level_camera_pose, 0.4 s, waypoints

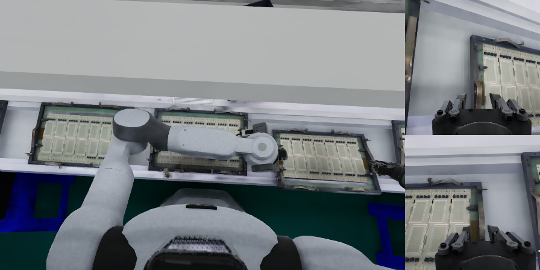R 629 953 140, 2 91 42, 100 1 -5, 31. L 278 959 156, 43 90 8, 90 -43 8, 44. Camera 1022, 0 97 25, 100 0 0
R657738285502591542600501495031 L569740289543590508590457508044

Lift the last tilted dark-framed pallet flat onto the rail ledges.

R658743285501591540600501495026 L571744289542590508590457507040
